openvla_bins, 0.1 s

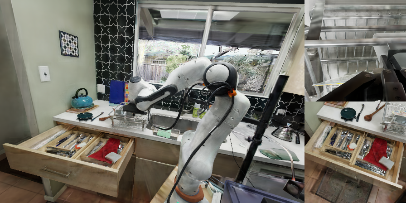R -145 104 904, -14 68 72, -98 -18 -2, 3. Camera 529, 10 -95 -29

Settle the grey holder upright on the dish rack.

128 128 128 129 128 128 0
